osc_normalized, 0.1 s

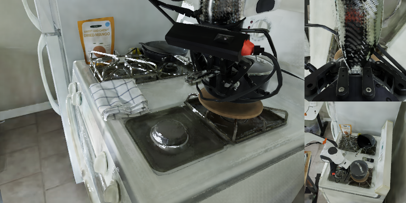R 622 -141 129, 28 2 -96, -17 98 -3, 21. Camera 223 -380 349, 54 66 -52, 79 -62 4

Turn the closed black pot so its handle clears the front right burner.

[0.015, -0.030, -0.002, 0.003, -0.001, 0.066, 0.99]
